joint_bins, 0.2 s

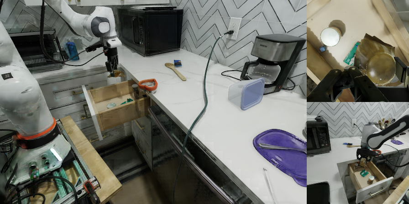R joints 2 -4 21 -138 4 136 70, 444 201 28, 0 2 -100, 76 64 2, 55. Camera 37 -609 404, 55 62 -56, 74 -67 -1

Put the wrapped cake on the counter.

127 137 125 144 123 121 148 160
